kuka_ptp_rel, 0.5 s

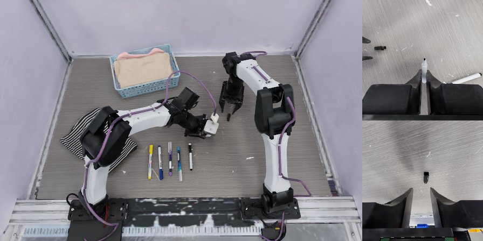R joints 13 131 110 -69 -1 27, 396 -193 52, -1 2 -100, -24 -97 -1, 39. L joints -45 116 78 -20 41 59, 270 -87 64, -17 -74 -65, -92 36 -16, 8. Camera -159 -9 949, 49 1 -87, 0 -100 -2

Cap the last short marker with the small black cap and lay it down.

R: PTP_REL {A1 -0.18, A2 -0.14, A3 -0.11, A4 0.18, A5 0.21, A6 0.23}
R: GRIP(39.1)
L: PTP_REL {A1 1.06, A2 3.54, A3 6.12, A4 -11.62, A5 4.05, A6 -11.61}
L: GRIP(0.0)
